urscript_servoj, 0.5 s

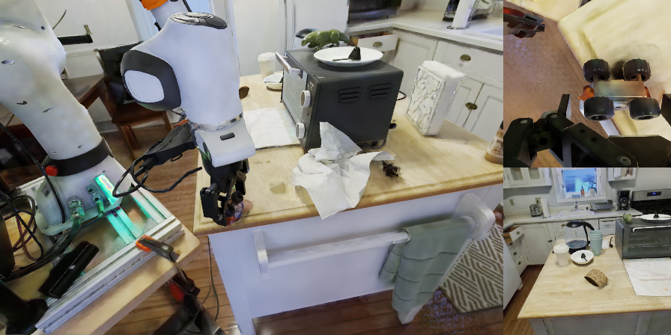R joints -24 5 -40 -158 5 161 -1, 160 -349 31, -1 0 -100, 92 39 -1, 88. Camera -41 -652 404, 53 60 -60, 70 -71 -9
servoj([-0.4200, 0.0854, -0.6919, -2.7595, 0.0877, 2.8141, -0.0226])
rq_move(1)

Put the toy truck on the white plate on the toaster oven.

servoj([-0.4216, 0.0789, -0.6918, -2.7600, 0.0877, 2.8141, -0.0239])
rq_move(12)
